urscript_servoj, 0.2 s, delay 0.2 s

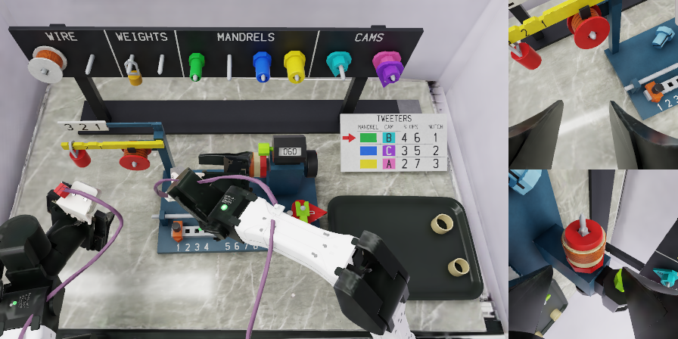R joints 56 117 96 -39 46 -45, 373 -3 162, 79 -10 -61, 61 1 79, 85. L joints 10 41 32 -14 26 21, 281 289 198, 88 -30 -36, -38 -91 -17, 57. Camera -24 5 951, 46 -3 -89, -2 -100 3
servoj([0.9769, 2.0458, 1.6738, -0.6728, 0.7949, -0.7803]) # right
rq_move(2) # right
servoj([0.1659, 0.7235, 0.5629, -0.2431, 0.4482, 0.3677]) # left
rq_move(85) # left

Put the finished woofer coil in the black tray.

servoj([0.9764, 2.0655, 1.6687, -0.6499, 0.7876, -0.7850]) # right
rq_move(0) # right
servoj([0.1675, 0.7606, 0.5762, -0.2078, 0.4642, 0.3601]) # left
rq_move(86) # left
